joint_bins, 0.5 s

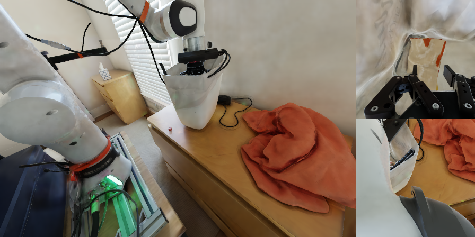R joints 4 -1 -2 -134 -5 129 -41, 482 2 171, -8 -7 -99, -72 70 1, 53. Camera 120 -393 430, 40 68 -61, 79 -60 -16

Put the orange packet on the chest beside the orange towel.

128 133 128 126 128 135 129 151
